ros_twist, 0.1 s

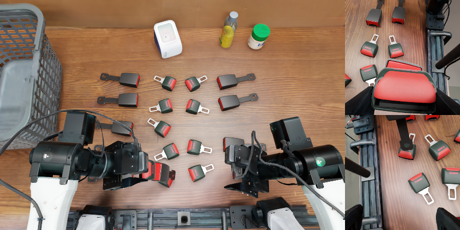R 115 -119 217, 1 65 -76, 97 -18 -15, 68. L 129 110 256, -2 -74 -67, -100 -3 6, 51. Camera 35 46 888, 35 -3 -94, -4 -100 1

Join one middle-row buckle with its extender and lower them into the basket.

right_twist: {linear: {x: 0.098, y: -0.087, z: -0.080}, angular: {x: 0.04, y: -0.26, z: -0.05}}
right_gripper: {position: 0.068}
left_twist: {linear: {x: 0.104, y: 0.083, z: 0.028}, angular: {x: 0.11, y: -0.23, z: 0.40}}
left_gripper: {position: 0.030}
